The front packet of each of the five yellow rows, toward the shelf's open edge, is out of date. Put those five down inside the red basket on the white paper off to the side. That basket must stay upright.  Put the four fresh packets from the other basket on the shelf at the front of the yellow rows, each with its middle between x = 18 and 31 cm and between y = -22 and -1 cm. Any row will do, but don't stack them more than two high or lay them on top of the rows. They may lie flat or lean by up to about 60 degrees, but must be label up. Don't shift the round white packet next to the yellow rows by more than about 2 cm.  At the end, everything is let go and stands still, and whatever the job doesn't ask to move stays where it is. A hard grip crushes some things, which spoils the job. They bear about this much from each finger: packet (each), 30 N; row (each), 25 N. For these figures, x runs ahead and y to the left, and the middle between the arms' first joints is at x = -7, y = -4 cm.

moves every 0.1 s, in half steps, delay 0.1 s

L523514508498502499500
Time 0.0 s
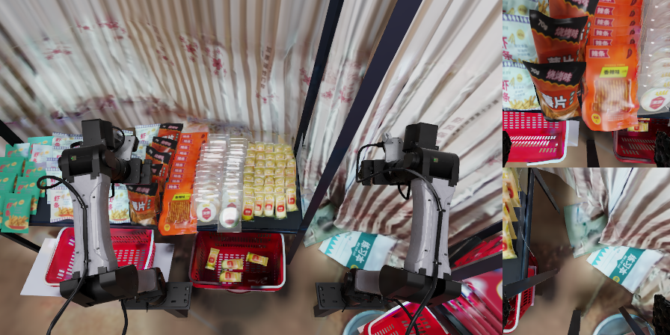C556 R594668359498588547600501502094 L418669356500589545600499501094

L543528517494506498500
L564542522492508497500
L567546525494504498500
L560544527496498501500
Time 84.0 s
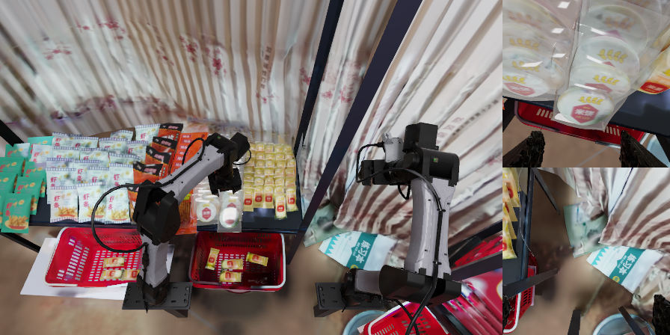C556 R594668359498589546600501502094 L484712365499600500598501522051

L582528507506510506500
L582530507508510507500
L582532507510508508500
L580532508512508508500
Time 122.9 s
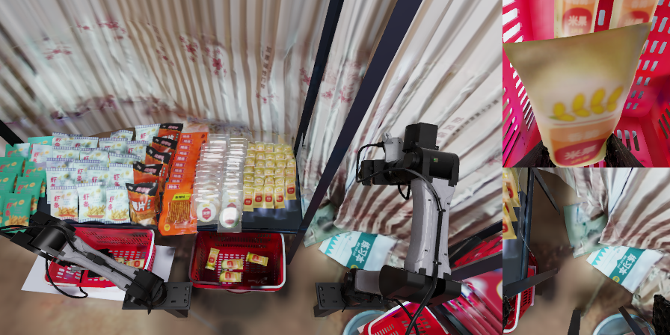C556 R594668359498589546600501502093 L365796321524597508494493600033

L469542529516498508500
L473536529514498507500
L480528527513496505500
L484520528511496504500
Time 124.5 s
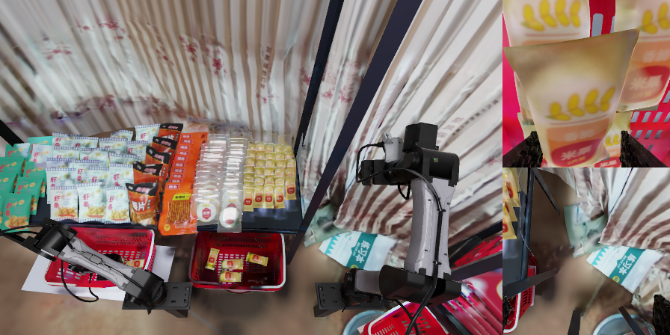C556 R594668359498589546600501502093 L364812324519597513496487599051

L495486515506494496500
L499488510504496495500
L503490503
L502490501
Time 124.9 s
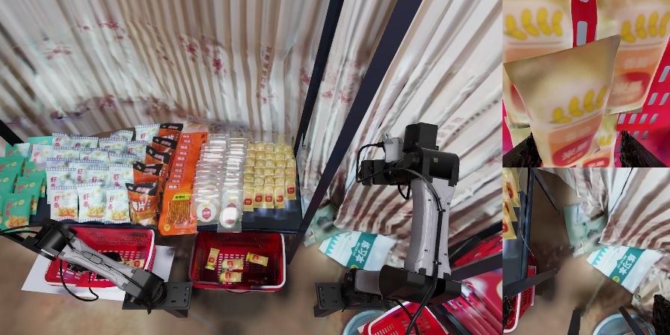C556 R594668359498589546600501502093 L363812326519597516493485599051

L503492499
L498492499
L496494499
L494494500
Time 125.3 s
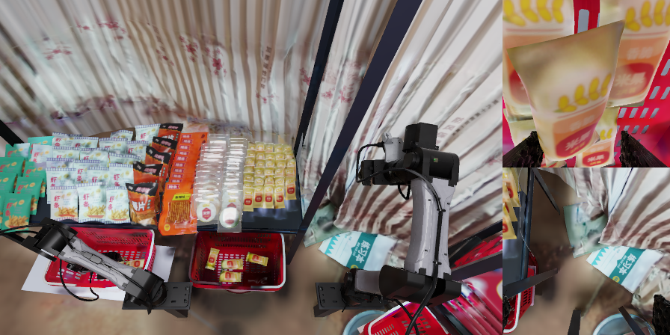C556 R594668359498589546600501502093 L364811326522596516493485599051

L493494502
L493494502
L493494502
L493496502
L496498501
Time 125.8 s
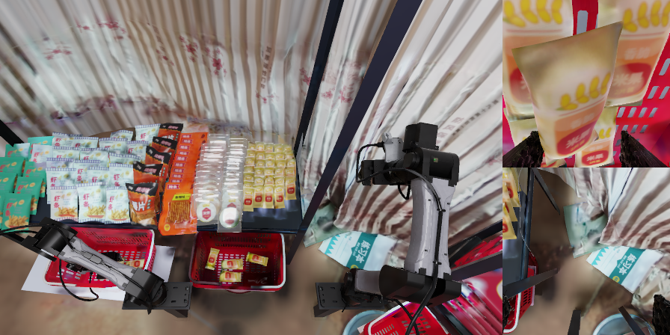C556 R594668359498589546600501502093 L364811326521596516493485599051

hold
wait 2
L494476494
L489450490
L489418488497504501500
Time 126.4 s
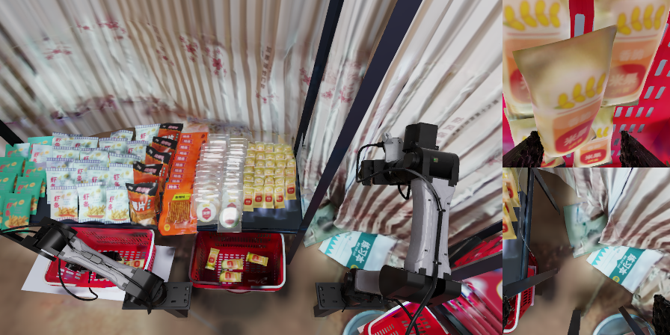C556 R594668359498589546600501502093 L363808327520597517493485599051

L491402482496506499500
L510390478492514497500
L526386475487520494500
L546384471483526494500
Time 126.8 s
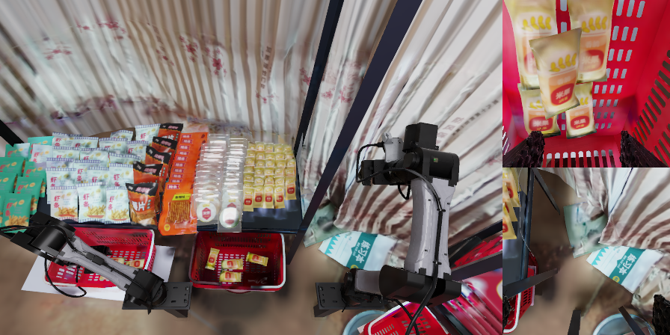C556 R594668359498589546600501502093 L359789327518597518497483598051

L554384472481532493500
L565386472479536495500
L569388473479540495500
L572390468478542497500
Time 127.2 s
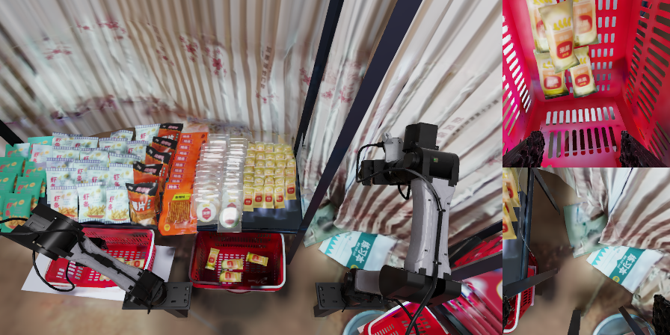C556 R594668359498589546600501502093 L364768327517598511511487598051

L575392467477544498500
L580394464477546498500
L584398466477550500500
L588410467477552500500
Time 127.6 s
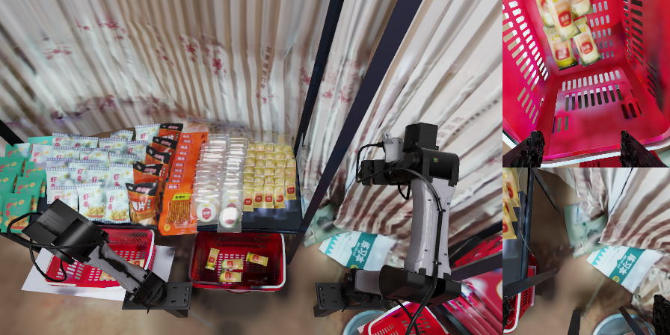C556 R594668359498589546600501502093 L373748327514599503533493594051

L590420467479554499500
L588440471480556497500
L584454472480556497500
L580470477480556497500
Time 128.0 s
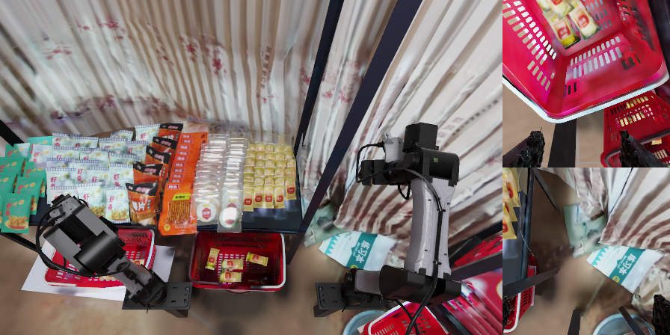C556 R594668359498589546600501502093 L386735328511599496557497582051

L576478477482556498500
L570484480482556498500
L566488481484556499500
L564492480484556499500
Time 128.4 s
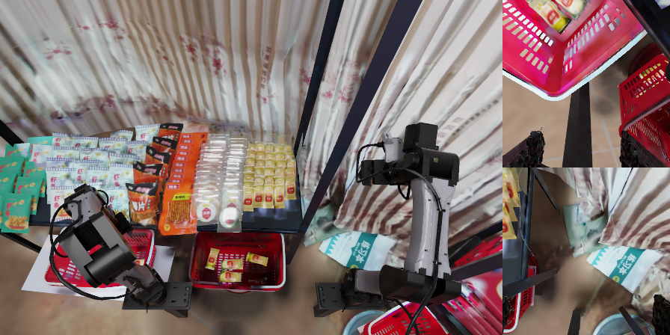C556 R594668359498589546600501502093 L398730329509599490578499562051

L560496479484554499500
L558498478484554497500
L556500479486554497500
L555502477486554497500
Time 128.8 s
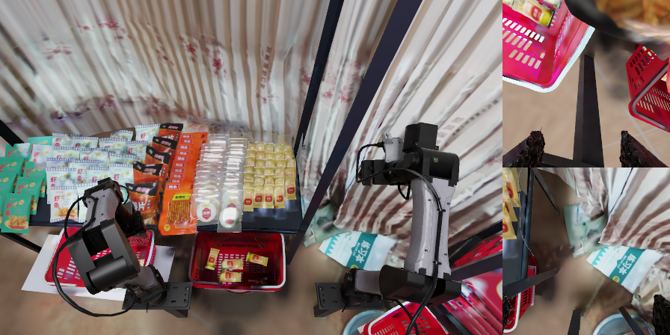C556 R594668359498589546600501502093 L409729329507599485593499538051

L552504478486554497500
L550506477486554497500
L550508479488554498500
L548510477488554498500
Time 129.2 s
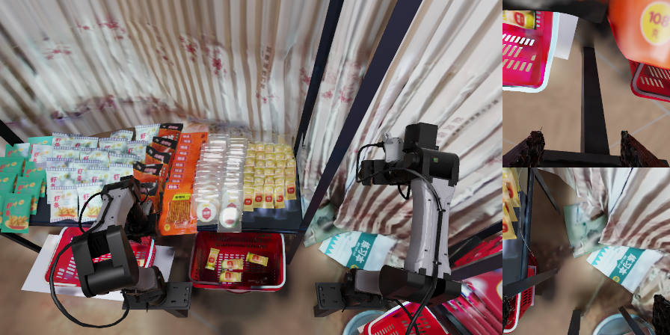C556 R594668359498589546600501502093 L419729328505598480599497511051

L548512477488554498500
L546516476487554495500
L546518476487554495500
L545518475487554495500
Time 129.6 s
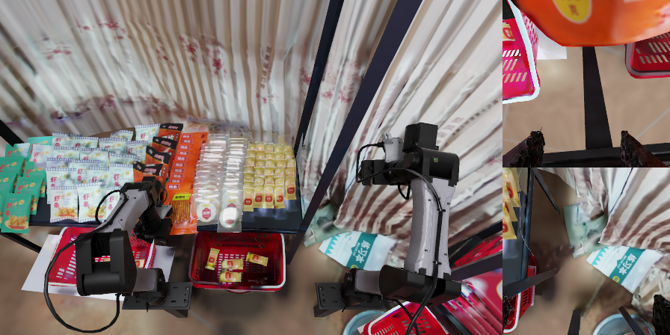C556 R594668359498589546600501502093 L428730326501597477598495482051

L545520475487554495500
L546524476487554495500
L549528475487552494500
L550532477487552494500
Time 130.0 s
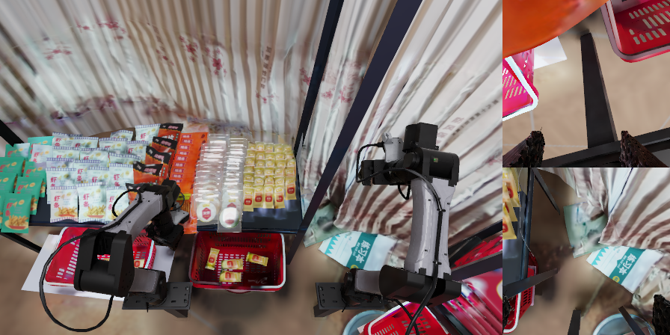C556 R594668359498589546600501502093 L436732323495597474589493455052

L553534482488552492500
L555538487493552491500
L556540490493552489500
L558542491495550490500
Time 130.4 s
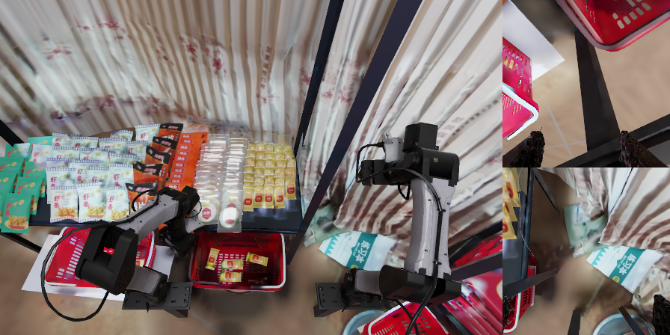C556 R594668359498589546600501502093 L445735320490596472573488432052

L560544491495550490500
L562550492498552489500
L564554492498552489500
L567564496499552489500
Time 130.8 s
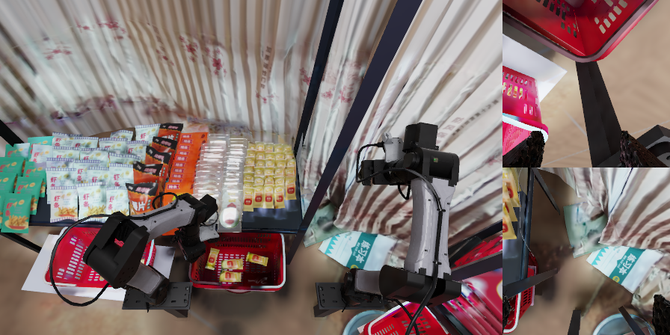C556 R594668359498589546600501502093 L454739317486596474551484415052

L570574499501552490500
L552560503501536492500
L551564507505530493505
L553570512506530494505
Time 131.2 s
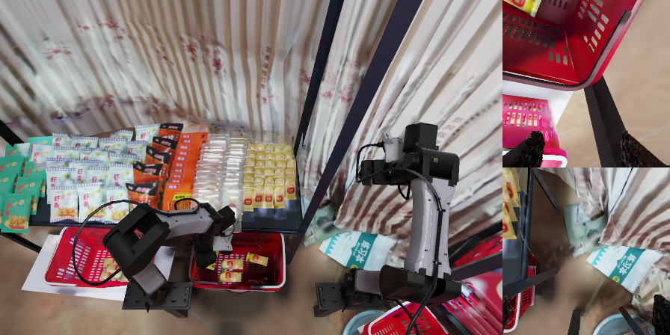C556 R594668359498589546600501502093 L462747316484596478531483406054

L556576511506532494500
L558584516511532493500
L561586525515530493500
L560582529518528491500
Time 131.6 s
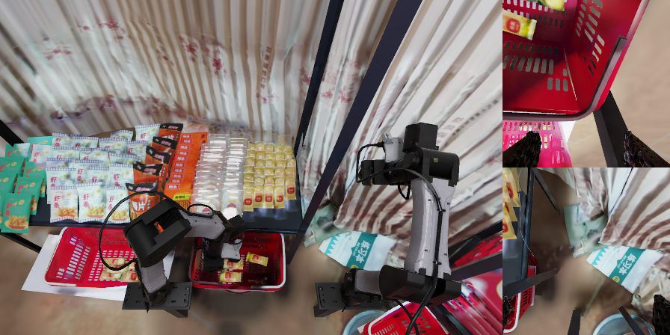C556 R594668359498589546600501502093 L469757315482596480516483403056

L559586531518526491500
L562588534520526490500
L558586535520524490500
L555590532520522490500
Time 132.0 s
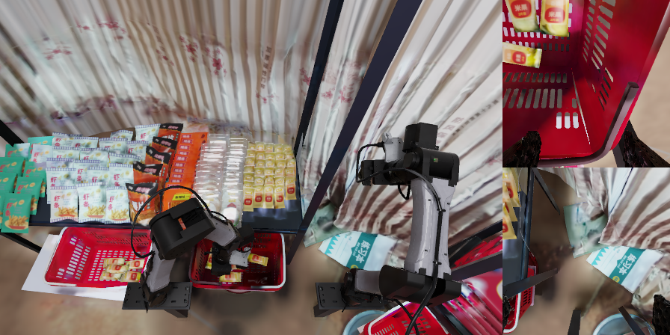C556 R594668359498589546600501502093 L476769316482597486504487401056

L554592533519518488500
L550588532518516489500
L545594530517514489500
L543596530515514486500
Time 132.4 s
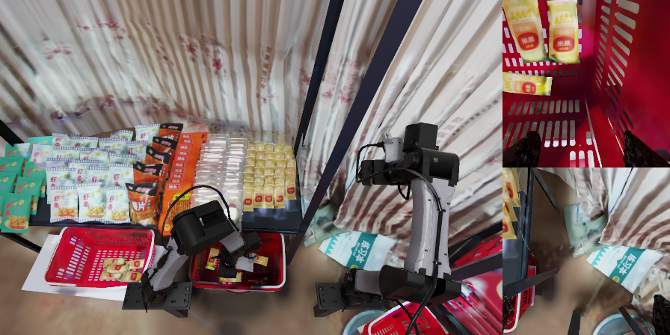C556 R594668359498589546600501502093 L482780317484598492497491400056

L537596528515512488500
L531596521509510486500
L526592517505510485500
L521586514503508486500
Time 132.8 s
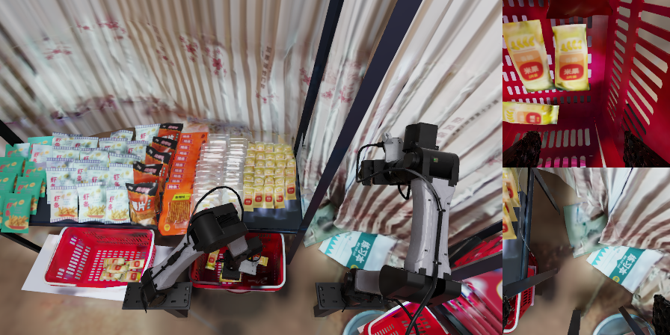C556 R594668359498589546600501502093 L485793319488599494493493400056

L518572510502508488500
L514562507500504487500
L511554506498502489500
L505552504495500490500
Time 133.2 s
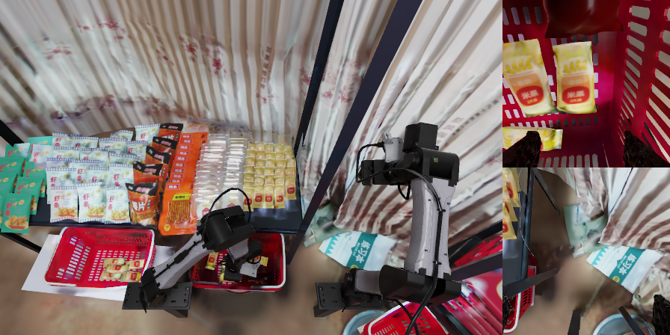C556 R594668359498589546600501502093 L486801319491599495491494401056

L501548503494500492500
L500544500494500492500
L498542499494500494500
L499542497494500494500
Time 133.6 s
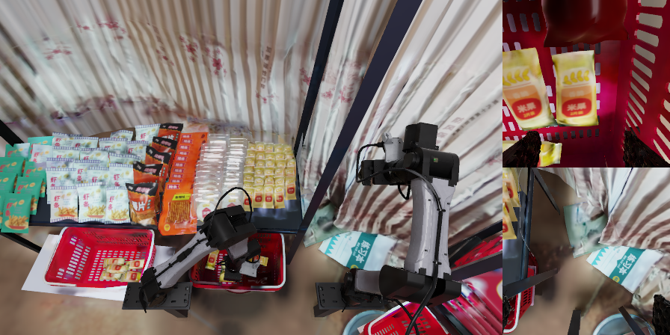C556 R594668359498589546600501502093 L486804320494600492491492401056

L496542499494500494500
L497536497496500494500
L495530496
L497524497
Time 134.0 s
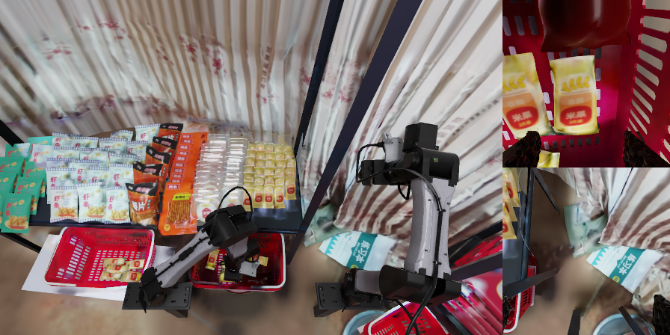C556 R594668359498589546600501502093 L487807320495599491492490401056

L497524497
L494524498
L494524498
L492520497
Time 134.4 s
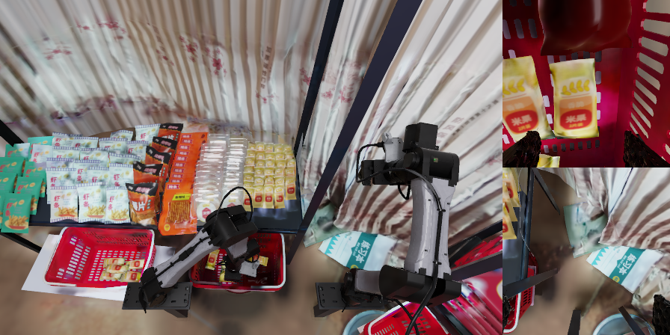C556 R594668359498589546600501502093 L486808319496599490492490401056

L498510499
L504504501
hold
hold
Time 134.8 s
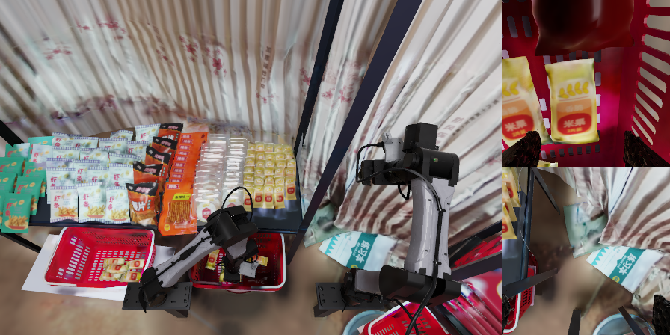C556 R594668359498589546600501502093 L486810320497599490491490401056

hold
L494500498
L496500499
L496500499
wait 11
L496520501499496502500
L496538505499494502500
L498542506500492500500
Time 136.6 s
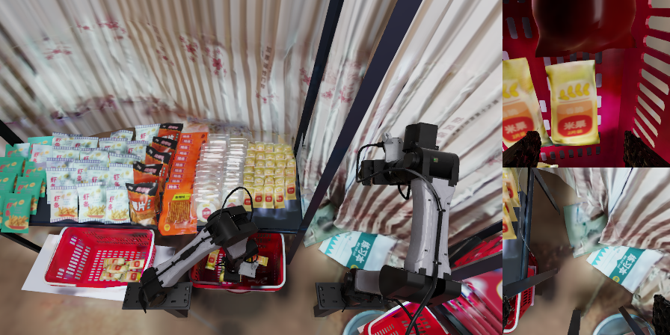C556 R594668359498589546600501502093 L485812319495599489492489401056

L504536508501492498500
L513528511504494495500
L519526513505494493500
L517520512505494493500
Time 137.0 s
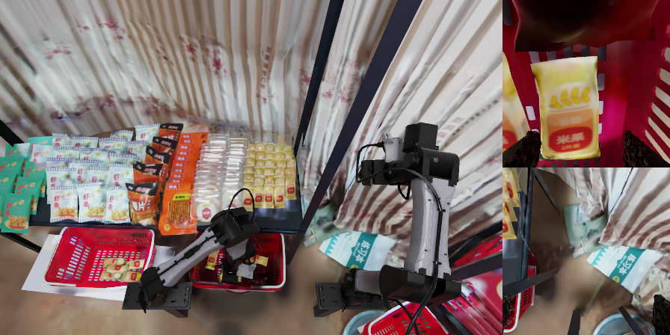C556 R594668359498589546600501502093 L484818319494599488493488401056

L514516509504494495495
L514516509504496495495
L514518509504496495494
L512518508504496495494
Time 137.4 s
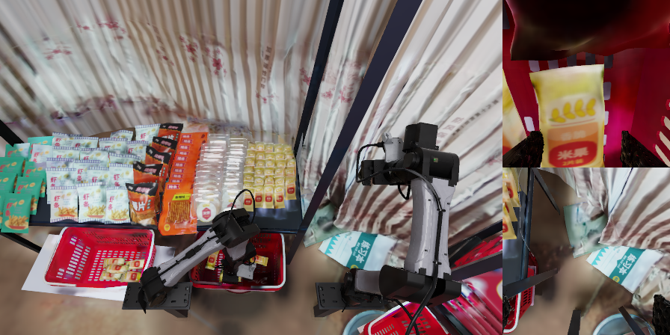C556 R594668359498589546600501502093 L484821319494599488494488401051

L512516508504496495494
L513510506504496495494
L512506508504496495494
L514502509504496495494
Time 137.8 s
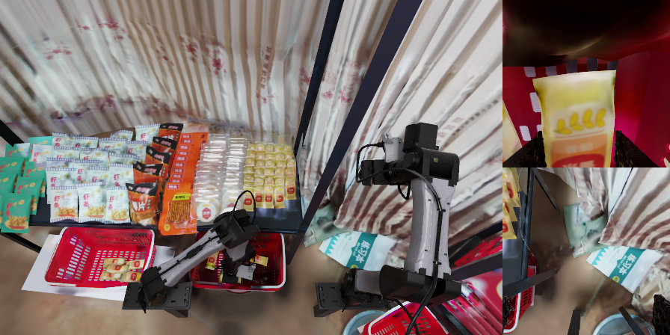C556 R594668359498589546600501502093 L483823319495599488494488401042

L514502509504496495494
L513502506504496495494
L513502506503496497494
L513502506503496497494
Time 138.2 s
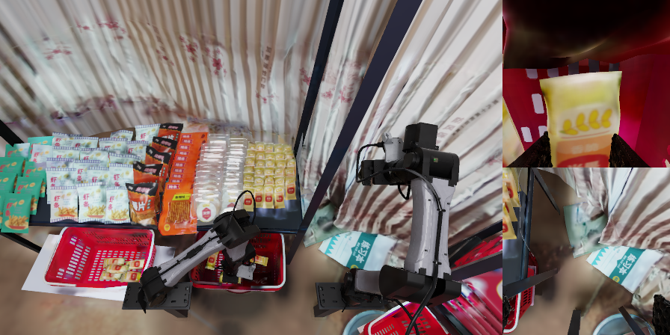C556 R594668359498589546600501502093 L483823319495599489495488401036

L513502506503498497494
L513500506501498496507
L511500506
L509500505
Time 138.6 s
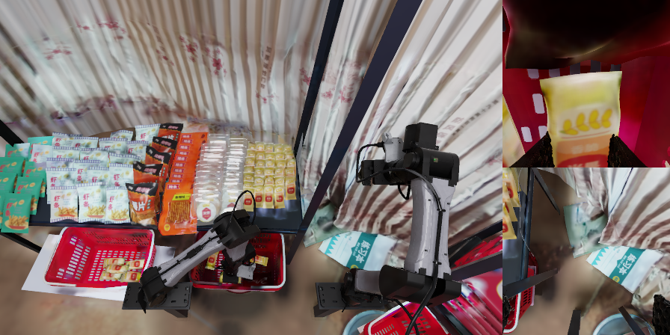C556 R594668359498589546600501502093 L484823319495599489496488401035

L509500505
L509500505
L509500505
L507500505
L507500505
L507500505
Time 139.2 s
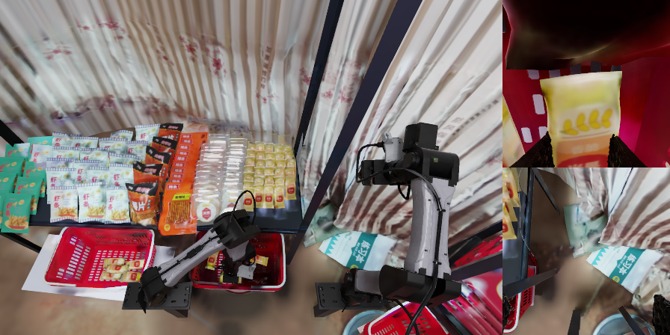C556 R594668359498589546600501502093 L484823319495599488496488401035

L505500504
L505500504
L505500504
L505500504
L511476506
L516454510
L522426503503502499500
L530402498504502499500
L535380485504502506500
L526378467503500516500
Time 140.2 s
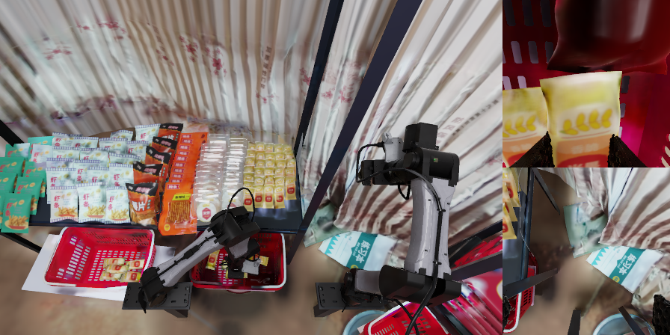C556 R594668359498589546600501502093 L494812323503600494496494400035

L519376464500492523500
L512374472500482525500
L509370486500474525500
L512366496501470522500
